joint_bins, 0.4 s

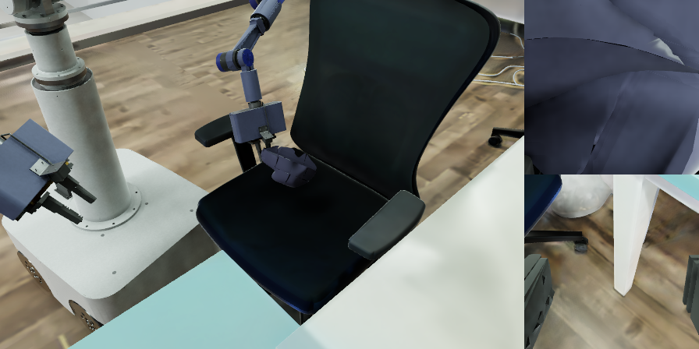R joints 9 26 3 -138 17 55 63, 374 -299 875, 63 34 -70, 48 -88 1, 41. L joints 15 52 -1 -106 -9 58 -62, 346 258 626, 38 -18 -91, -44 -90 -1, 18. Camera 906 -510 1353, -46 62 -64, 80 60 0

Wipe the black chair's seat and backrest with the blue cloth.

128 128 128 128 128 128 128 128 124 135 130 145 123 118 131 0
